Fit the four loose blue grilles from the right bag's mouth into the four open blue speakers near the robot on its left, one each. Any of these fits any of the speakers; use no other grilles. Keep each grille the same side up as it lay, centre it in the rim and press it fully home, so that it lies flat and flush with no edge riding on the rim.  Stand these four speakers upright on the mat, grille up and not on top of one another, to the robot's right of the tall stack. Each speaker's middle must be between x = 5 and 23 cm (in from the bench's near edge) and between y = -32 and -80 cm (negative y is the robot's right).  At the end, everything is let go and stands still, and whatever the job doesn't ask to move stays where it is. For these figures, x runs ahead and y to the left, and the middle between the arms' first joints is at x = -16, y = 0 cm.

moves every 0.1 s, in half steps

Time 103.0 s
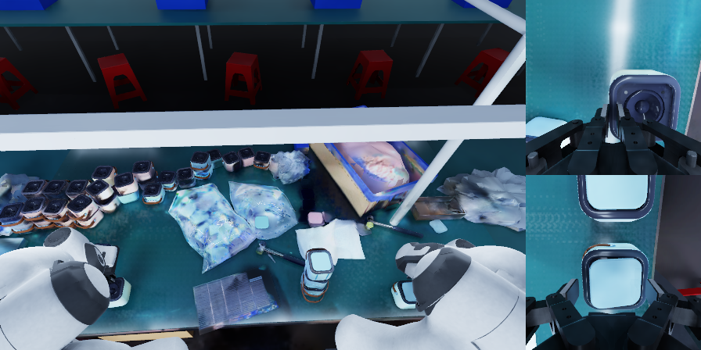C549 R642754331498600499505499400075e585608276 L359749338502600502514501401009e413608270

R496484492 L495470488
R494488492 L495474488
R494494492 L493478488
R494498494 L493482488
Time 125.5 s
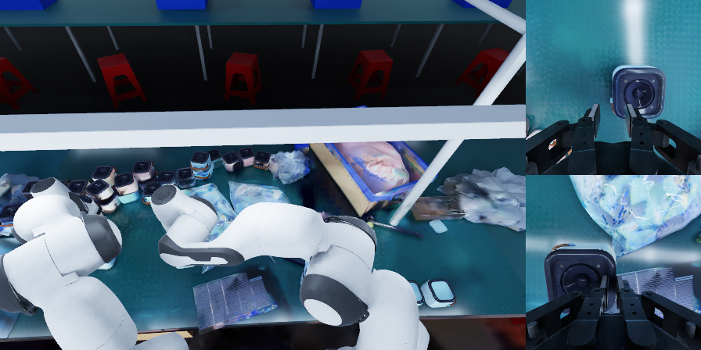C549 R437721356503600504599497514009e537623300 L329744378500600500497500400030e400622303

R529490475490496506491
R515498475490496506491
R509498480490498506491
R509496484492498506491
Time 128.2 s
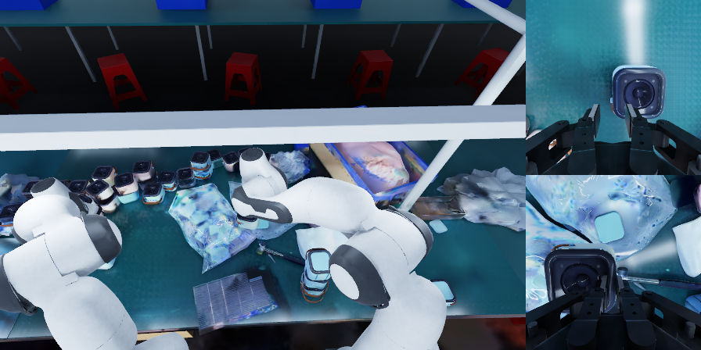C549 R499725398505600501596496472009e557617304 L329744378500600500497500400030e400622303

R773502549502552498491e572470465
R852508532502568498491e586468452
R785506515502554498491e568472457
R843508480502566500491e575470442
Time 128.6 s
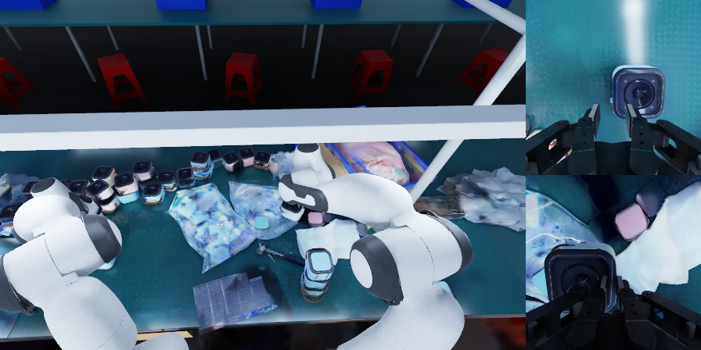C549 R540727406507600500585494448009e567614302 L329744378500600500497500400030e400622303

R717502466502544500491e546478450
R761506428502556502491e551476436
R799508384502568504491e552474422
R732506397502554502491e539478430
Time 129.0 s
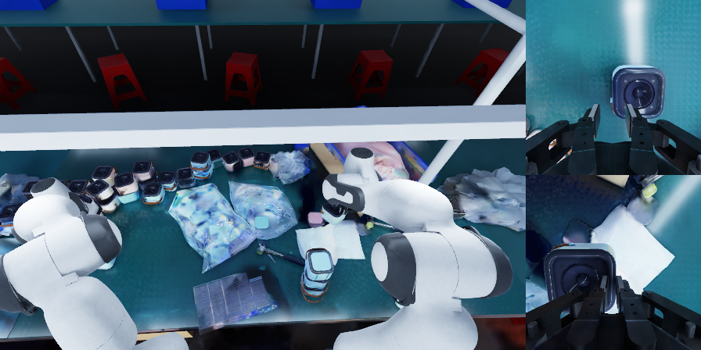C549 R590730399506600498562495422009e577611296 L329744378500600500497500400030e400622303

R758508356502562504491e536478418
R740510325504566504491e528480411
R660506362504550504491e515484427
R649508343506550504491e510486421
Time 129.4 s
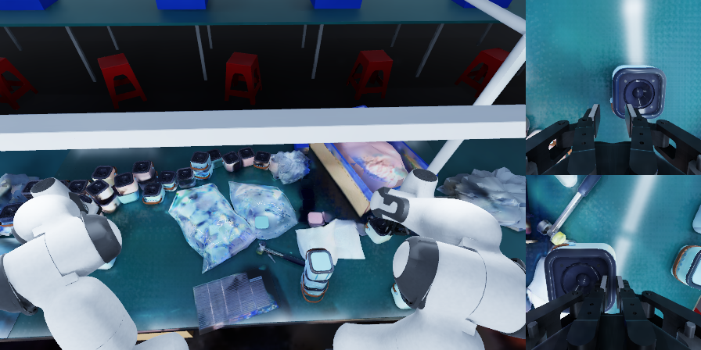C549 R629733376504600497534496406009e583609287 L329744378500600500497500400030e400622303

R623508338506550506491e502486422
R608510333506550506491e496488422
R587508348506544506491e493490430
R551502390506530504491e489492444
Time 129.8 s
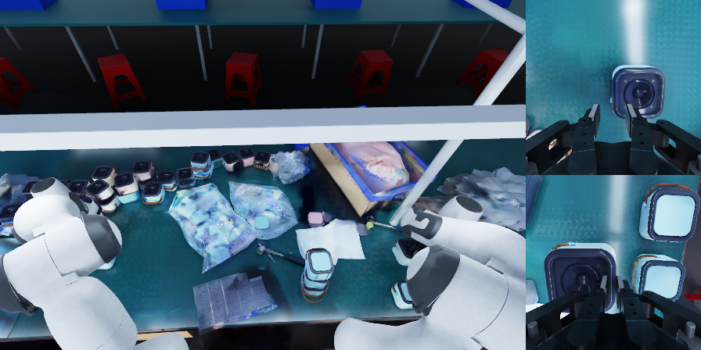C549 R648736352501600498509498400009e585608279 L329744378500600500497500400030e400622303

R513496443506516502491e486494461
R489492482504506502491
R480490503
R480492505
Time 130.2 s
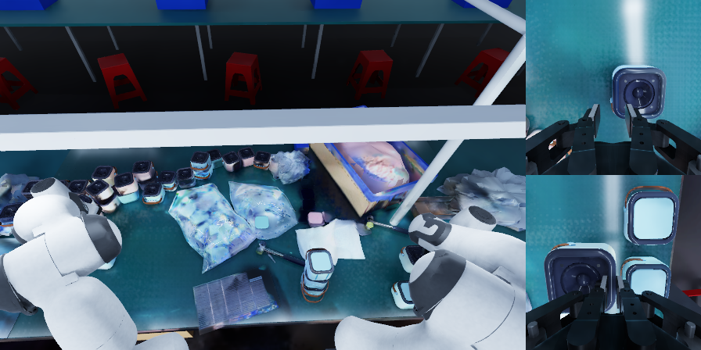C549 R650736347500600499504499400009e584608276 L329744378500600500497500400030e400622303

R484492505
R484492503
R486492501
R488494499
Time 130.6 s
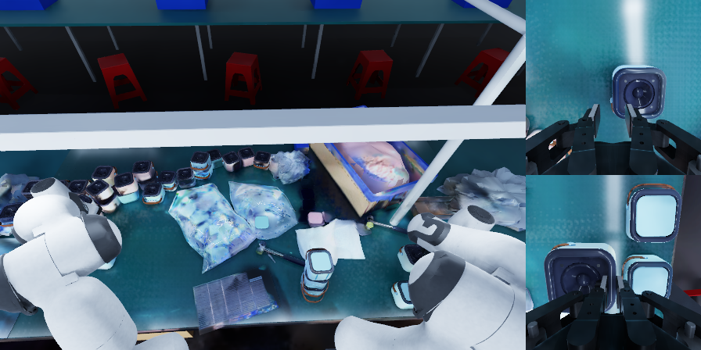C549 R649736348500600500505500400009e584607275 L329744378500600500497500400030e400622303

R492494498
R496498498
hold
hold
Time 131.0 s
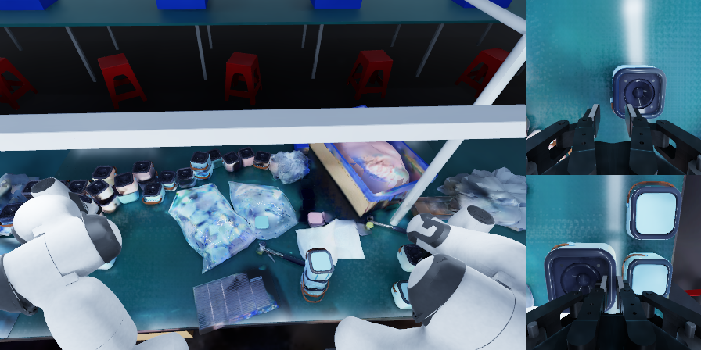C549 R648735348500600500505500400009e583607275 L329744378500600500497500400030e400622303

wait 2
R510524508
R517546517
R521572519
R523590519
R523596515
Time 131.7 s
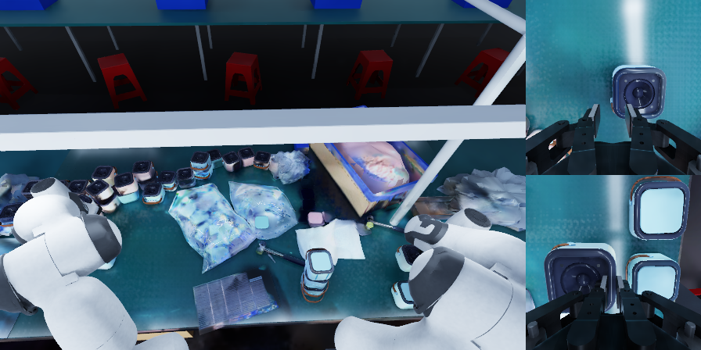C549 R648739349499600501502501400009e585608278 L329744378500600500497500400030e400622303

R521582511
R520568509498494498491
R519556511500494498491
R519546511500494498491
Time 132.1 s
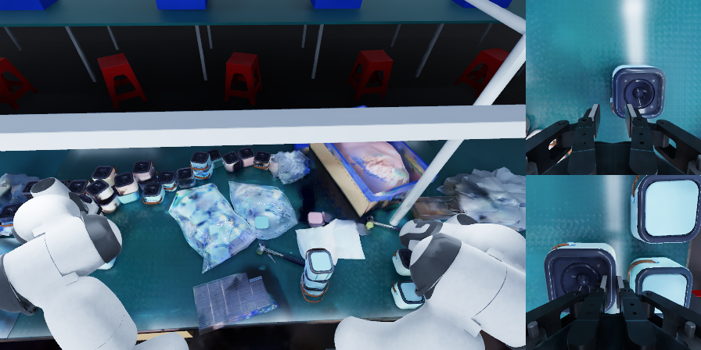C549 R649749349499600500502500400009e589610286 L329744378500600500497500400030e400622303

R517542511500494498491
R516540509500494498491
R514540509500492498491
R514536509500492498491
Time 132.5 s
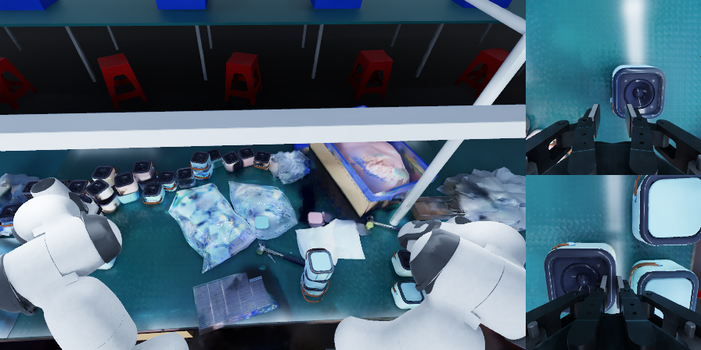C549 R649752349499600500502500400009e590611288 L329744378500600500497500400030e400622303

R514536509500494498491
R512538509498494498491
R512534507498494498491
R512530507500494498491
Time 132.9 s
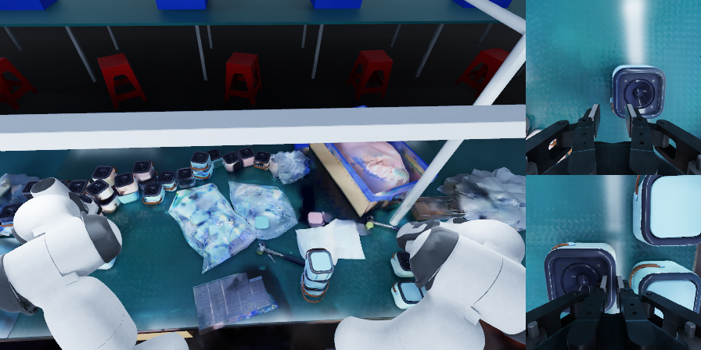C549 R649754349499600500502500400009e591611290 L329744378500600500497500400030e400622303

R514524509500494498491
R514522509500494498491
R514520507500494498491
R514520507500494498491
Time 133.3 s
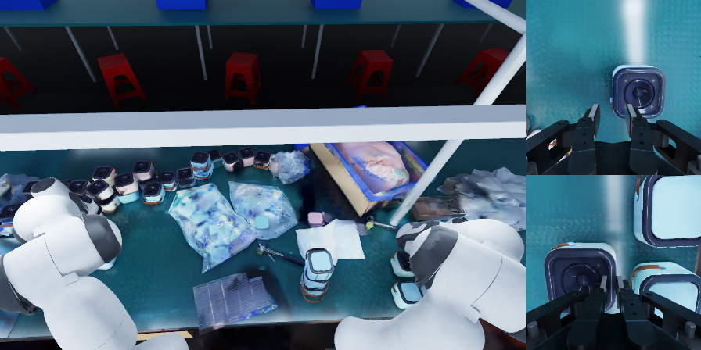C549 R649755350500600500502500400009e592611290 L329744378500600500497500400030e400622303

R512518507500494500491
R510516506
R510508506
R508502506
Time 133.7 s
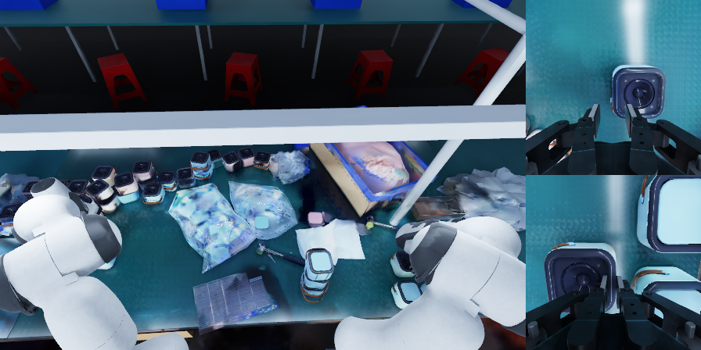C549 R650757350500600500505500400009e593612293 L329744378500600500497500400030e400622303

R506502502
hold
hold
hold
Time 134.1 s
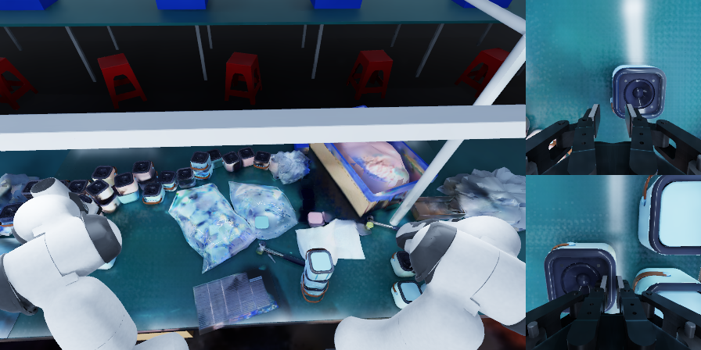C549 R651757351500600500505500400009e593613293 L329744378500600500497500400030e400622303

R502500498498500500540
R502498498498500500540
R502494498498500500540
R500490498498500500540
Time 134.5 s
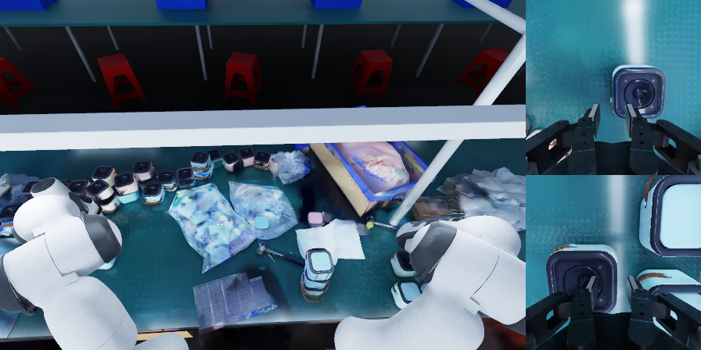C549 R652757351500600501505501400040e593613293 L329744378500600500497500400030e400622303

R492476490498500500540
R485462483498500500533
R468458465498500502520
R458456452498500502507
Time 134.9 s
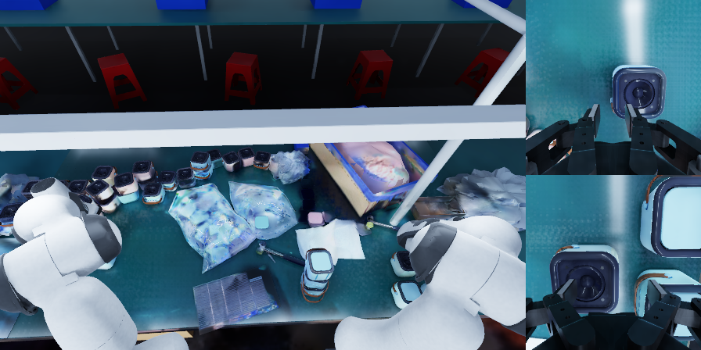C549 R651756352500600501505501400079e593612292 L329744378500600500497500400030e400622303

R449456442
R447458438
R449462438
R453466444
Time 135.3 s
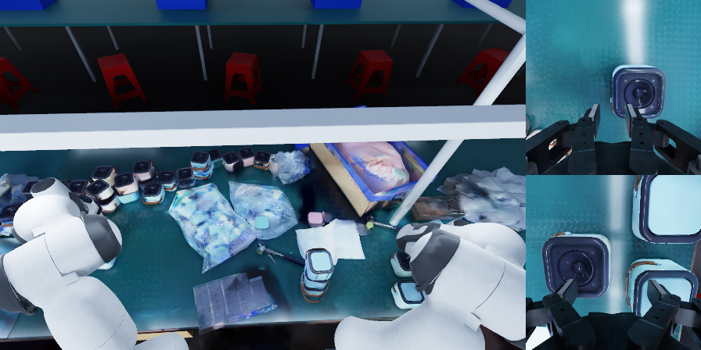C549 R647753348499600502505502400080e590610287 L329744378500600500497500400030e400622303

R458470448
R462474452
R464474454
R466476456
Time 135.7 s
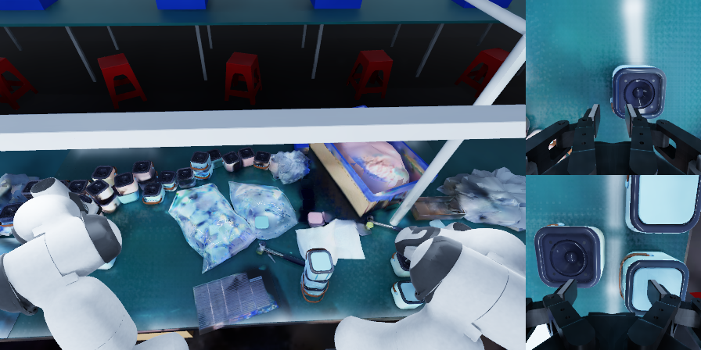C549 R645752345499600502506502400080e588609283 L329744378500600500497500400030e400622303

R466476456
R470476459
R472478463
R476478467
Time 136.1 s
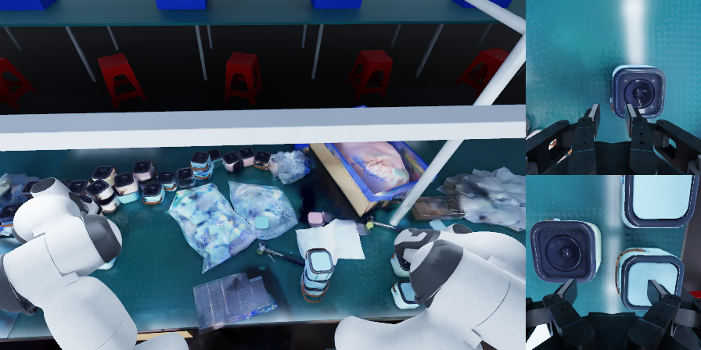C549 R643751343499600502506502400080e587609281 L329744378500600500497500400030e400622303

R479480469
R479480471
R479482471
R483480477
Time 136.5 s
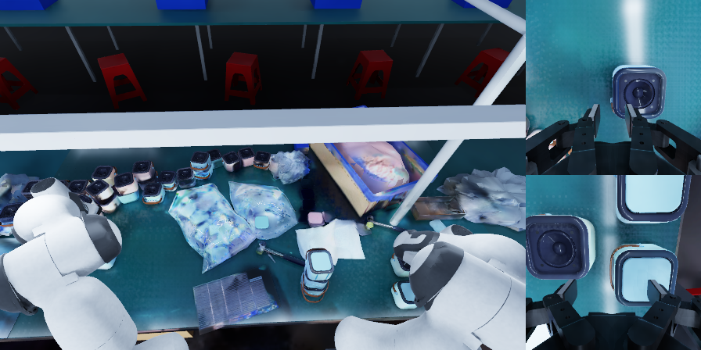C549 R641751341498600499505499400080e586608280 L329744378500600500497500400030e400622303

R491478486
R498478496
R502484504
R504492506
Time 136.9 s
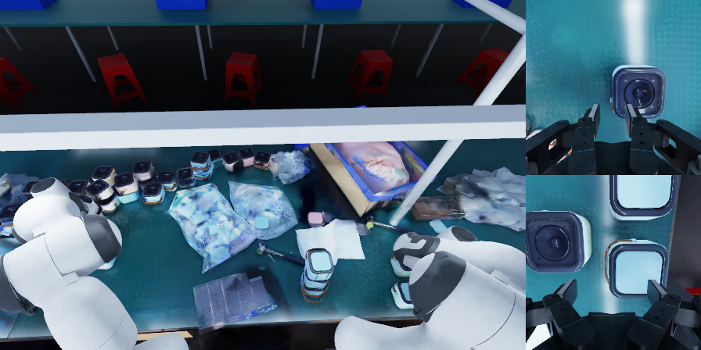C549 R640748339499600500505500400080e584607275 L329744378500600500497500400030e400622303

R504500506
R502506504
R502508502
R502508502
R502508502
R502508502
R502508502
R502508502
R502506504
R502506504
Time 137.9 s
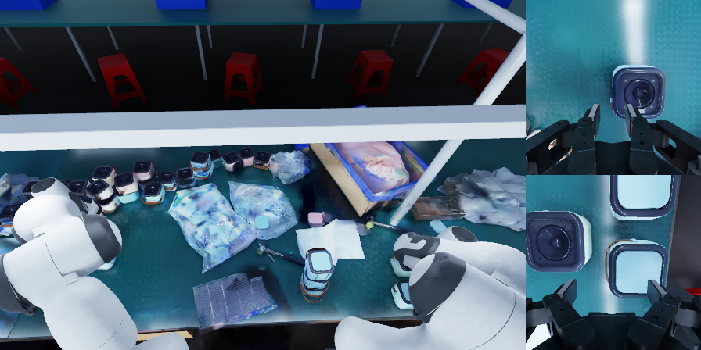C549 R640748339499600500505500400080e583607275 L329744378500600500497500400030e400622303

R504504504
R504502506
R506498508
R506498508
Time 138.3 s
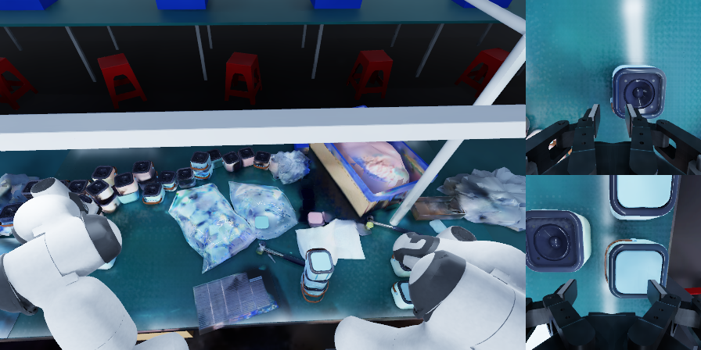C549 R640749339499600500505500400080e584607275 L329744378500600500497500400030e400622303

R504498506
R502500504
R502500500
hold
R495500514500494498500e500500508
R479498559498478496500e505504528
